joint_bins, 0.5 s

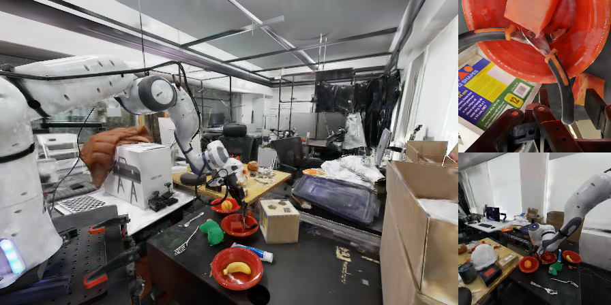R joints 18 69 -6 -74 -40 142 54, 726 105 109, 20 -42 -89, 18 91 -39, 40. Camera 179 -564 558, 56 80 -20, 82 -57 0

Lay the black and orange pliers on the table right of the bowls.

126 133 128 133 128 128 127 116
